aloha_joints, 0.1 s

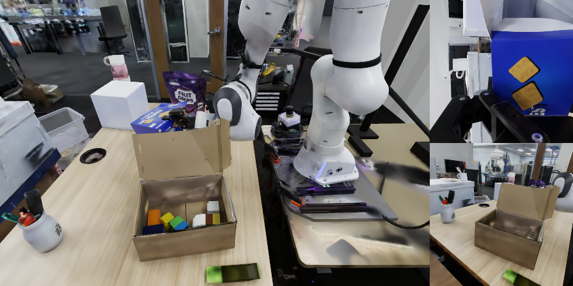R joints 6 9 -4 -154 -152 118 81, 541 -83 104, 88 -40 -24, -25 3 -97, 71. Camera 370 591 537, 0 -80 -60, -100 0 0
[0.098, 0.160, -0.074, -2.695, -2.653, 2.056, 1.411, 0.81]

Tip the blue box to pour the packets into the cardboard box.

[0.084, 0.132, -0.069, -2.705, -2.658, 2.069, 1.383, 0.81]
